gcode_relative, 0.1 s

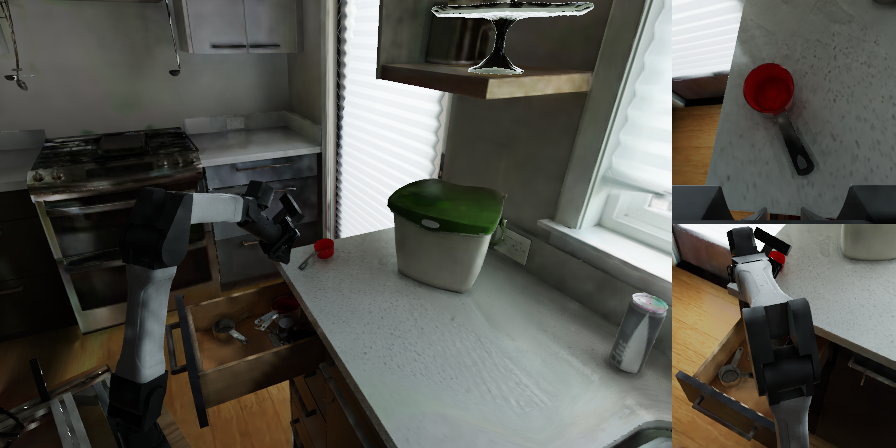R 466 207 42, 72 -2 -69, -25 -94 -23, 29. Camera -56 -581 603, 61 66 -44, 74 -67 1

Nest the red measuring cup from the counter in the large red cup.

G91 G1 X3.4 Y-1.8 Z0.7 A-0.5 B-0.8 C1.3 S33.8
